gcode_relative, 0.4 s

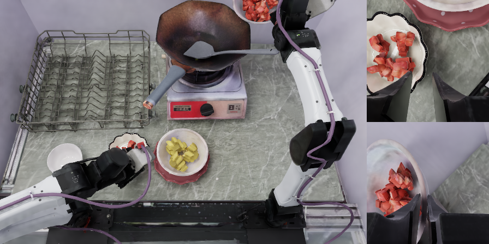R 531 -308 367, 87 -42 -27, -49 -68 -54, 10. L 137 150 79, 53 -48 -70, -79 -57 -20, 29. Camera -179 23 956, 48 -4 -87, -1 -100 4

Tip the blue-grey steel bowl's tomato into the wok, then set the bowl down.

T1 G91 G1 X3.1 Y48.2 Z-20.7 A-5.1 B1.7 C2.6 S0.0
T2 G91 G1 X0.0 Y0.0 Z0.0 A0.0 B0.0 C0.0 S28.7
